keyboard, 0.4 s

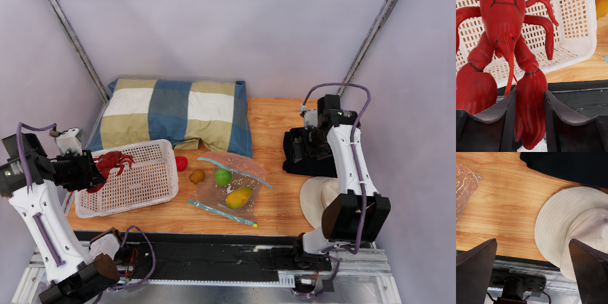R 289 712 442, -6 95 32, 99 1 15, 81. L -361 645 316, 21 78 58, 97 -25 -1, 28. Camera 919, 2 84 54, 100 -2 0

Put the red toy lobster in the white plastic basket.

R> x1 L> a7 f29 s24 i3 q8 j1 x28
